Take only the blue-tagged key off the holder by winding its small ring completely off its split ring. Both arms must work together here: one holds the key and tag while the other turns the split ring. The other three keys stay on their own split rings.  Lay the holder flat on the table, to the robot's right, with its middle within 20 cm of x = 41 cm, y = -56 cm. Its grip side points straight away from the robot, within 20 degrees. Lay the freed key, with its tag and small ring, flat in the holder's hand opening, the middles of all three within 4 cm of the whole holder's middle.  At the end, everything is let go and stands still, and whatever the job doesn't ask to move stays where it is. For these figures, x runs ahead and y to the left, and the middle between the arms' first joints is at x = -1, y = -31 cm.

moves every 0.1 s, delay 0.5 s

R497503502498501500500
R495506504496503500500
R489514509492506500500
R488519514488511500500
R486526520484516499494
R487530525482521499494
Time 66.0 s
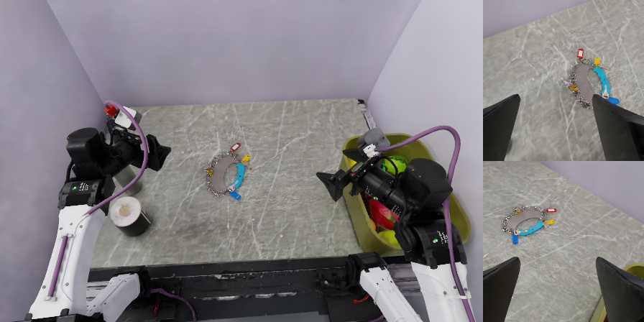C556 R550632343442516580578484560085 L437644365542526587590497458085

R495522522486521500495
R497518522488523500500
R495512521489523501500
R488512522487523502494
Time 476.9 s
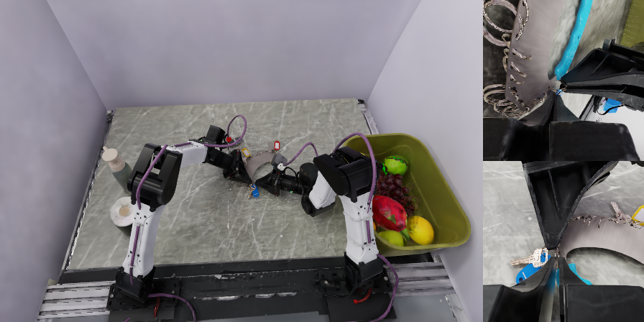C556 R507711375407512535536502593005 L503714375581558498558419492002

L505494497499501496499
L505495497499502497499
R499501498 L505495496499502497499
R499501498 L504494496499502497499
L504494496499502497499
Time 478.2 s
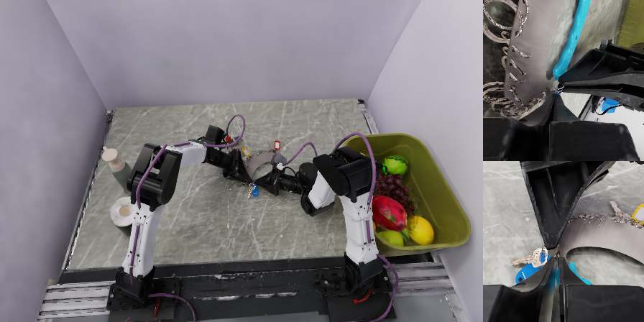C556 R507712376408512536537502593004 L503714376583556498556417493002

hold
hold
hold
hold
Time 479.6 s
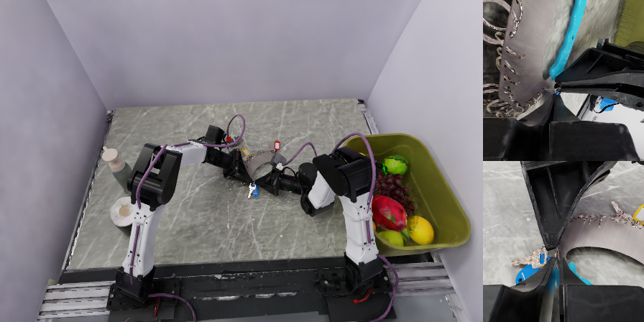C556 R507712375408513536537502593004 L503714375584554497554416494002

R500495498498499493500 L499497505509492502499
R501494498495499488500 L499497505509492503499
R501492498494499483500 L498498506510491503499
R500491500494500481500 L498499508510491504499
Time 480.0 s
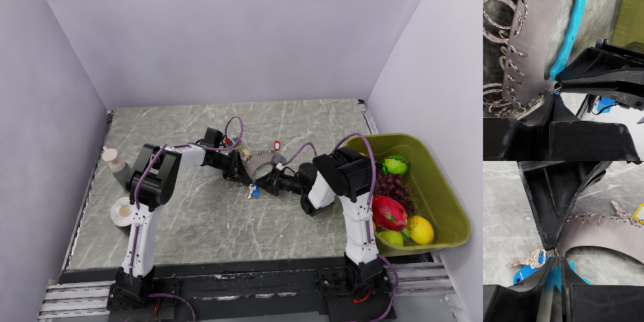C556 R507712376408513536537502593016 L503714374585553499553415496002

R499490502495500481500 L497500509510490505499
R498492502495499480500 L497501510509491505499
R499494500494499480500 L497501509509492505499
R498494496496499484519 L497501509508493505499
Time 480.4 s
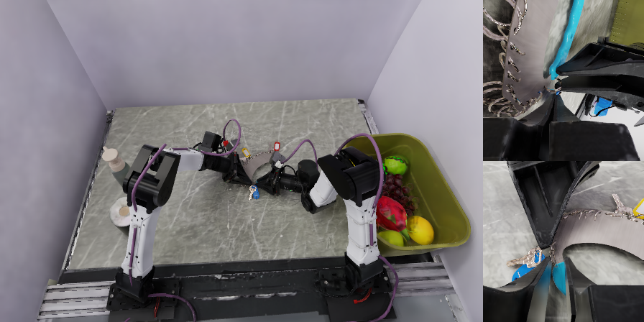C556 R508712375409523535537505593016 L503713373586550503550414497002

R496494492498499489519 L496501509508494505499
R494495488500498494532 L496501510507494505499
R491493488502498497519 L497501512507495504499
R488492489502497500515 L498500513507496503499
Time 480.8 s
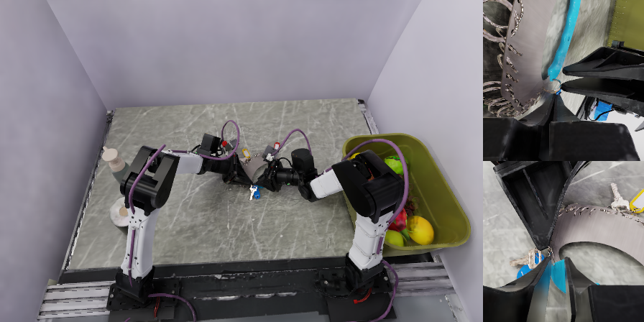C556 R508710376416542533538504592016 L503713373586550507550413497002

R484493487501495502500 L499498513507496503499
R486494493502496503500 L499499508504498502499
R488494499502498503500 L498502503
R488496501503498503500 L499503499
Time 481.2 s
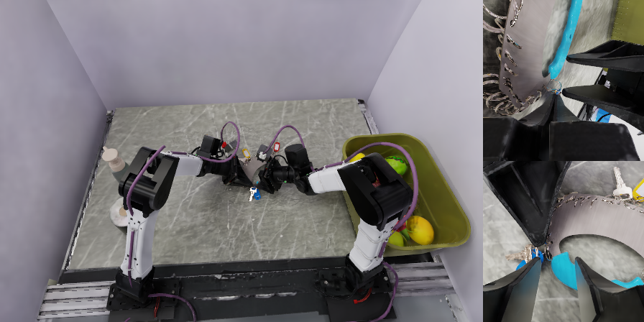C556 R510711375422552535542501591051 L503714371585552508552415497002

R486497502503499503500 L499503498
R485498503503499503500 L499503498
R485498505503499503500 L499503498
R485496507504499504500 L499503498
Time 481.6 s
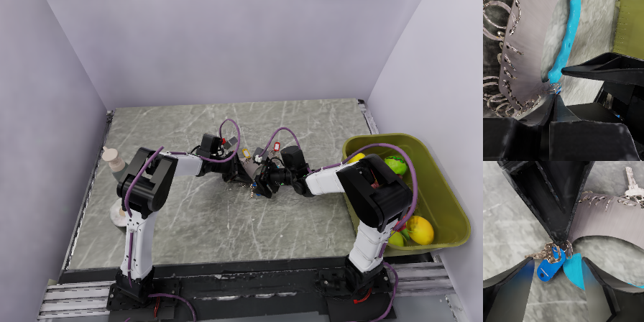C556 R507711372422553532539502592053 L503713375583553516555417492002

R486494507503499504500 L499503498
R488495506503499504500 L499503498
R489495505502499503500 L499504497
R490495504502499503500 L499504497
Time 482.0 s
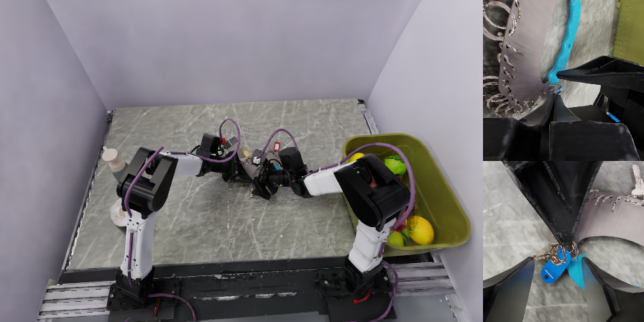C556 R505713371422554531538502592053 L503712375583553516555417491002

R490495504502499503500 L499504498
R490495503502499503500 L499503498
R491495503502499503500 L499503498
R494495502502499502500 L500503498
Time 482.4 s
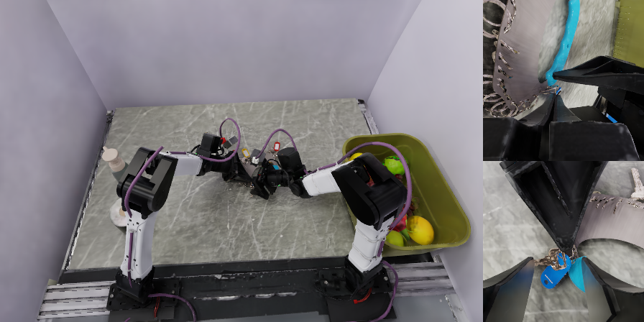C556 R505713372422553532538502592053 L503712375583553515555417491002

R496495502 L500503498
R498496502 L500503498
R498496502 L500502499
R499496502
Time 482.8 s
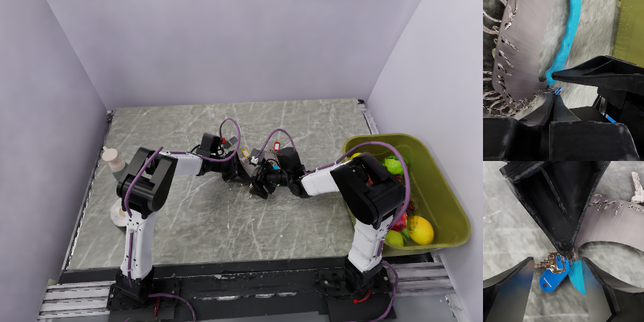C556 R503713372421552532538502593053 L503712375583554515555417492002

R499497502
R500498501
hold
hold
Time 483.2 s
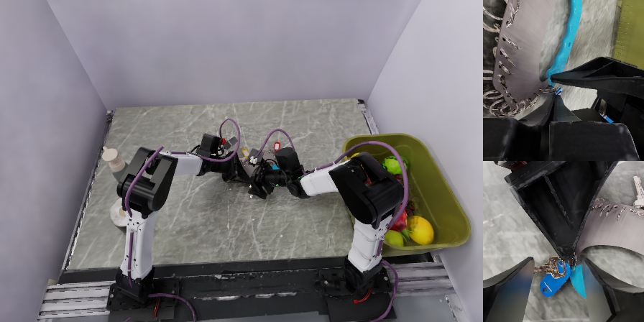C556 R502712372420551532538501593053 L503713375583553514555417493002

hold
R498500500 L500500499
R495500501 L499500499
R492500501 L499501498
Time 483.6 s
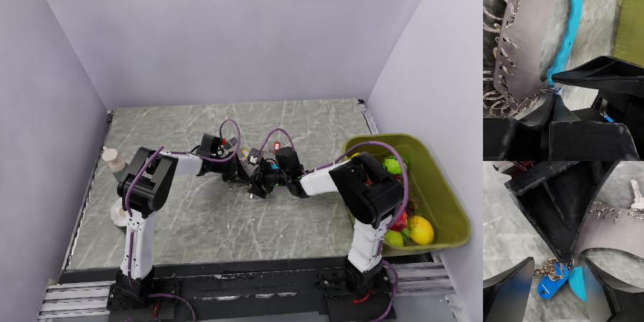C556 R501712373420551532537501593053 L503713375583553514555417493002

R490501501 L498501498
R493503500 L498501498
R494504500 L498501498
R495504501 L498501497
R495504500 L498501497
R495503499 L498501497
R497503499 L499500498
R499503499
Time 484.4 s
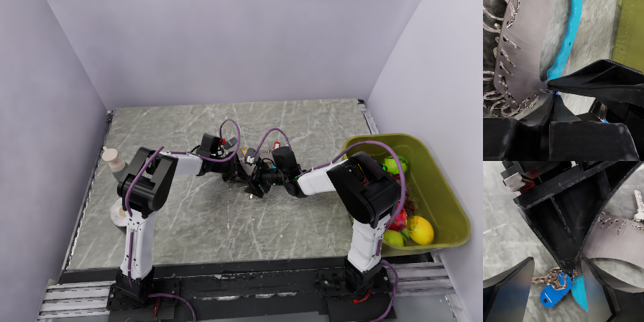C556 R499712373419550531536501593053 L503713375583553514555417493002

R500503499 L500496501
R501504500 L501496501
R501504500 L501496501
R502504500 L501496502
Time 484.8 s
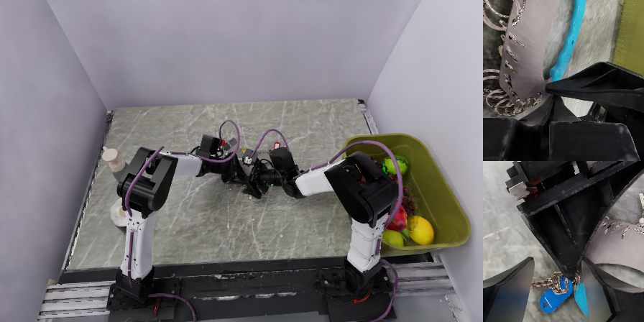C556 R497712372419550530535501593053 L502714374583554514555417494002

R502504499 L501496501
R502504499 L500496502
R501504499 L501496501
R502504498 L500497501
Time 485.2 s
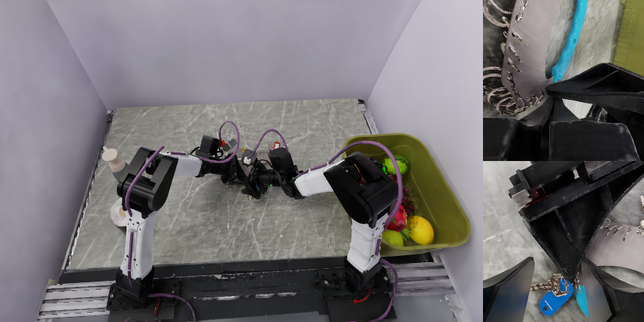C556 R497711372419550531536500593053 L502714374583554514555417494002

R501503498 L500497501
R501502498 L500497501
R501502498 L500497501
R501502498 L500497501
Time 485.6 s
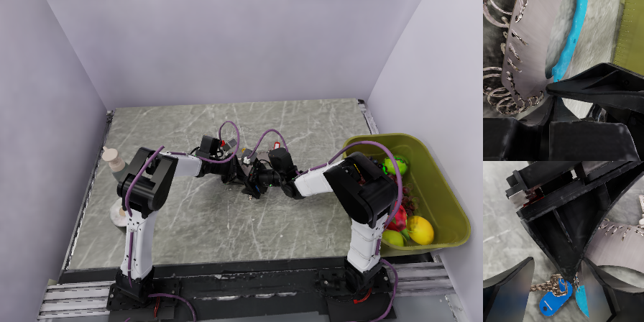C556 R497712372420550532537500593053 L502714374583554514555417494002

R501502498 L500498501
R501502498
R501502498
R501501499
hold
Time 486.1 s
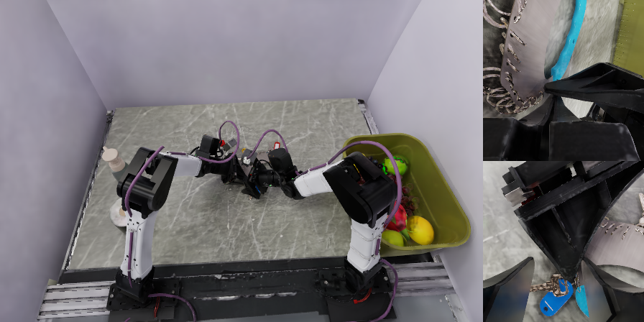C556 R497712372420550532538500593053 L502714374583554514555417493002

hold
hold
R500500499
R499500497
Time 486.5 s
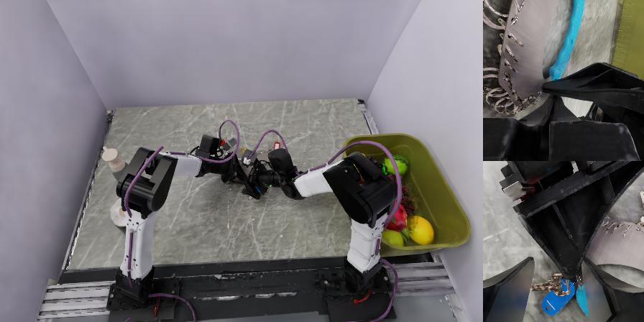C556 R497713372420551532538501593053 L502713374583553514555417493002

R499500496
R498499496
R497499496
R497499495
R497499495
R498498495
R498498495
R498498495
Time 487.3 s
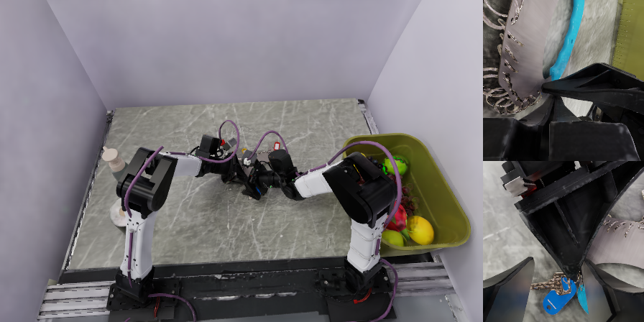C556 R497713372420551532538500593053 L502713374583553514555417493002

R498498495
R498498495
R498498495
R498498496
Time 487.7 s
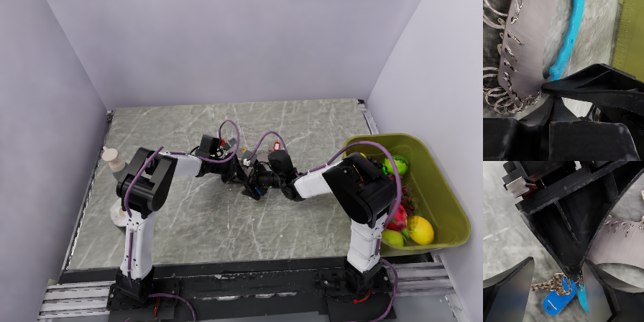C556 R497713372420551533538500592054 L502713374583554514555417493002

R499498496
R499498497
R499498497
R499499497
R499499498
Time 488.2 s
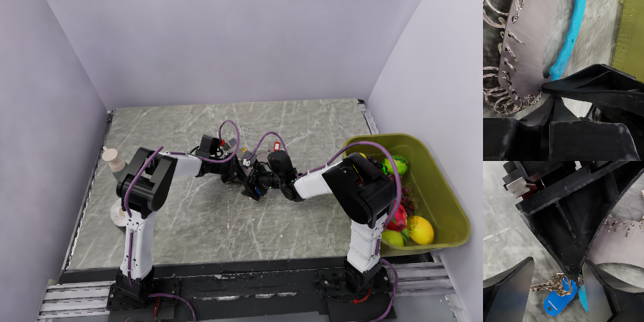C556 R497713371421551533539500592054 L502713374583554514555417493002

R498499498 L500500502
R498499498 L500500502
R498499498 L500501502
R498499498 L500500502
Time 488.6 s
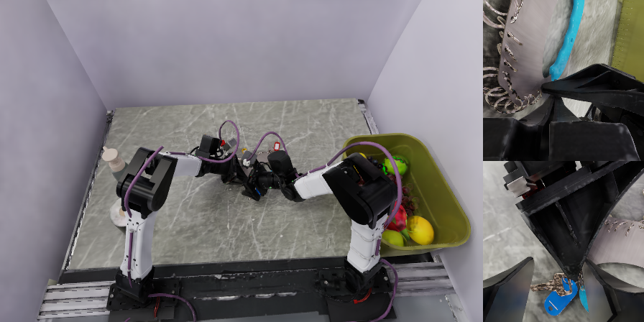C556 R497713371421551533539500592054 L502713373584553513554416493002

R499499498 L500500502
R499499499 L500500502
R499499500 L500500502
R500499502 L500500502
R500499503 L500500502504497502499
R501499504 L500500502507495503499
R500499504 L500499501510493505499
R501499505 L500498502512492505499
R502499507 L501496504513491505499
R502499508 L501495504513491504499
R503499509 L502495505513491504499
R503499509 L502495505514492504499
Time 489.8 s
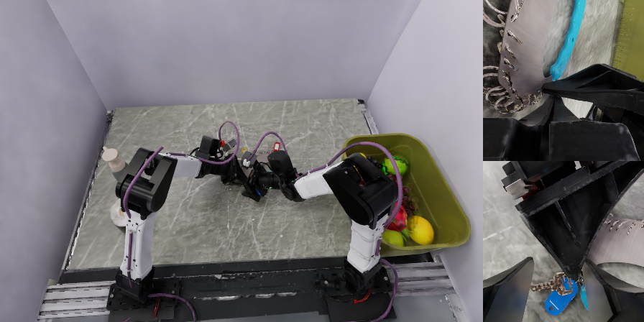C556 R497713370420551531537501593054 L502714373581555517557418492002

R503499509 L502495505514492504499
R502499508 L502494504514492504499
R501500506 L502495504510494503499
R501500505 L502495504507496501499
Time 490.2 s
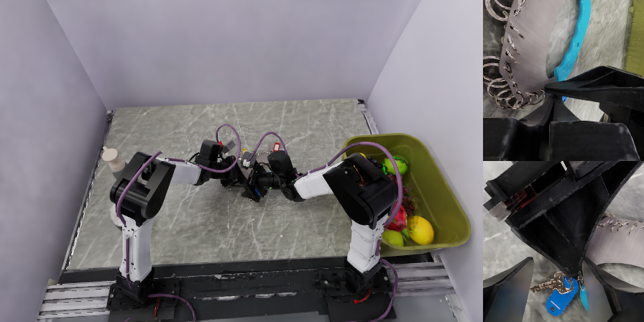C556 R496713369419551530536502593054 L501714372576558529563423489002

R501501505 L502496504504498500499
R501501504 L502497502503499499499
R501501503 L502497501
R501502502 L502498501
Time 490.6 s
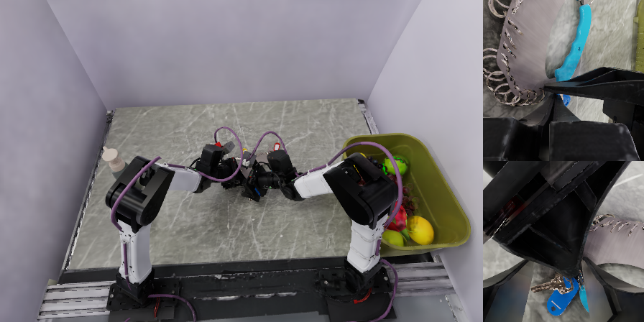C556 R496712370419551530536502593054 L501714372570559541569429485002

R500502502 L501498500
R500502501 L501498500
R500502501 L501498499
R501502501 L501498499
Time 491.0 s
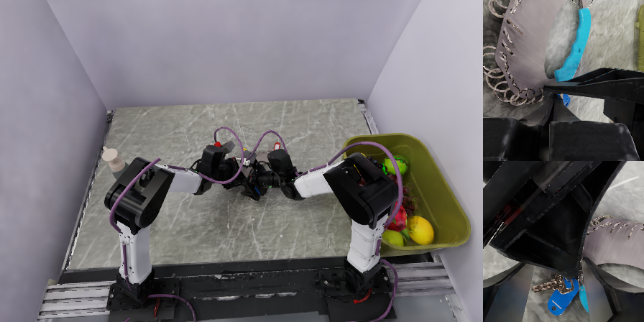C556 R496712371419551531536501593054 L501713373569558543569429484002

R501502500 L502499499
R501502500 L502499499
R501502500 L501499498
R501502500 L501499499
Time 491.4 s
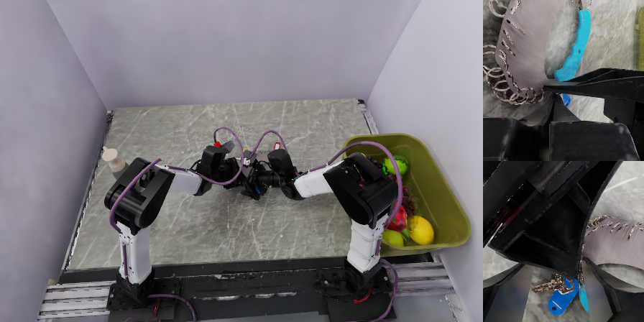C556 R496712371419550531536501593054 L501713373569557544569430484002

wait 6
R500501498
R500501498
R499501497
R500501497
R500501497
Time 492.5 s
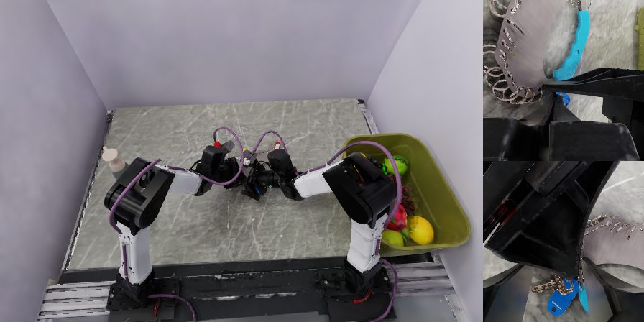C556 R496712371420551532537500593054 L501713373569557545569429483002

R500500497
R500500497
R500500497
R500500497
R500500497
R500500497
R501500497
R500500497
R500500497
R500499498
R500499498
R499499498
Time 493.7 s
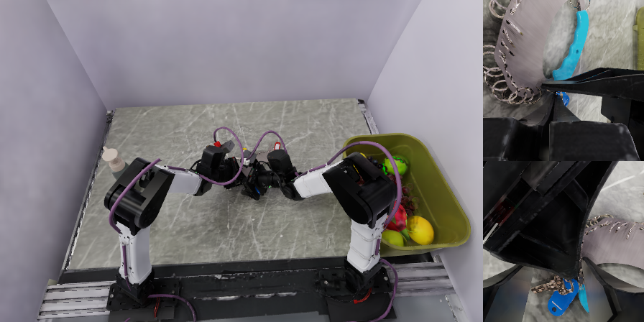C556 R497713371420551532538500593054 L501713373569557544569429483002

R499499498
R499498498
R499499498
R499499498
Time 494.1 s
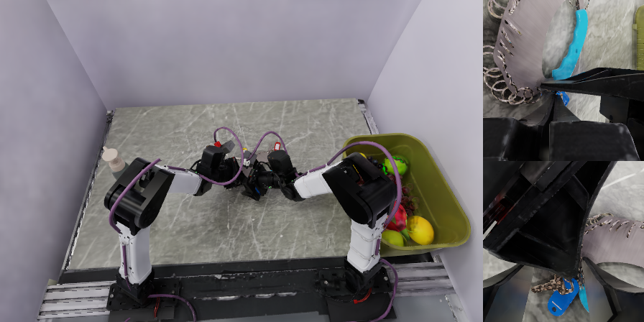C556 R497713371420551533538500593054 L502713373570557544568429483002

R499499499
R500498499
hold
hold
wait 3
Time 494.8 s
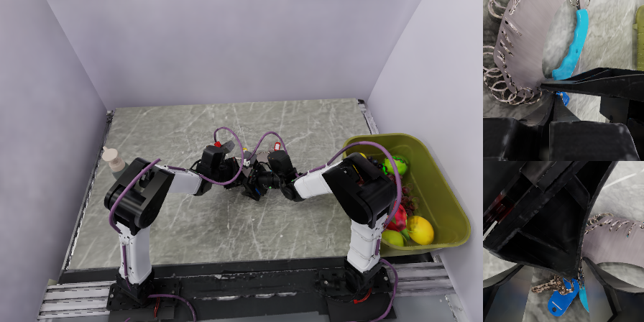C556 R497713371420551532538500593054 L502713373569557544569429484002

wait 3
R500500502
R501500504
R501500505
R500500505
R498500505
R496500506
R495500506
R494500505
R493500504
R493500502
R492500502
R492500501 L500499500
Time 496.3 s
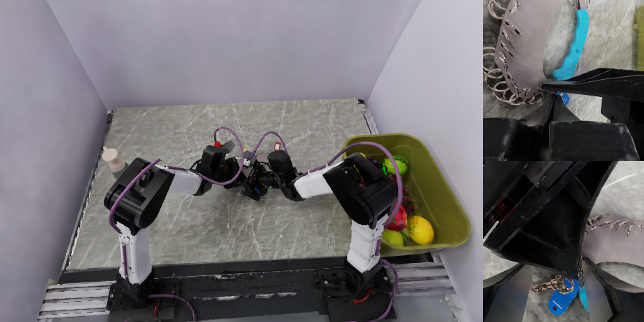C556 R497713371420551532538501593054 L502713373569557544569429484002

R493500501 L499498501
R493500501 L499497501
R493500502 L499497501
R493500502 L498496502
R494500502 L498496502
R494500502 L498496502
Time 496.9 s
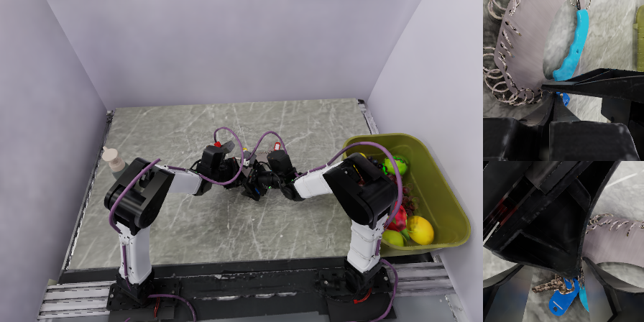C556 R496713371420551532538501593054 L502713373569557544569429484002

R494500502 L498496502
R494500502 L498496502
R494500502 L499496502
R496500502 L500497502
R497500501 L501497501
L502496501
L502496501
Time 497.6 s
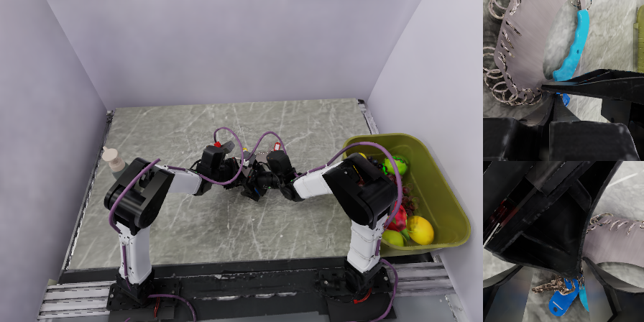C556 R496713371421552533538501592054 L501713373569558543569429484002

L503496500
L503496500
L503497500
L503497500
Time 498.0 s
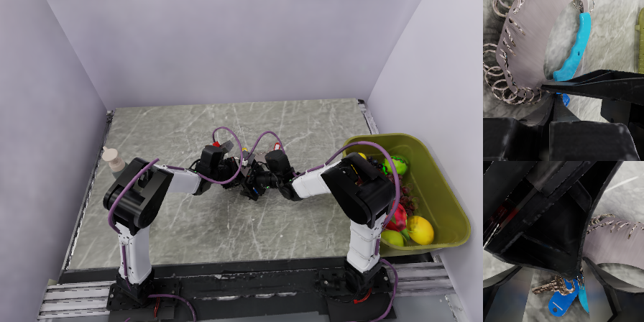C556 R495713371421551532538501592054 L500713373568558544569430485002

L503498500
L502498500
L502498500
L502498501
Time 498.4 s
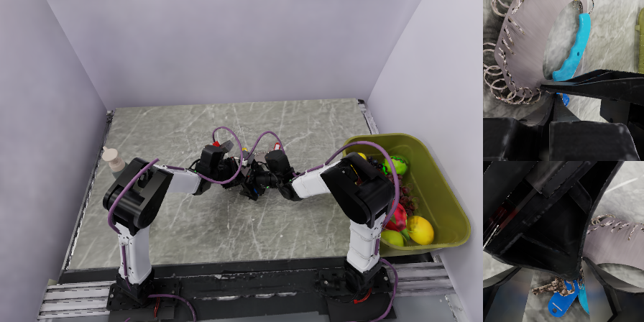C556 R495713371420551533538500592054 L500713373568558544569430485002

L502498500
L502498501
L501498501
L501498501
L501498501
L501498501
L501498501
L501498501
R501500499 L501498501
R502499498 L501498501
R502499498 L500498501
R503499498
R505499497 L499500502
R506500496 L498501502
R506499496 L497501502
R507499496 L497502503
R507499496 L497502502
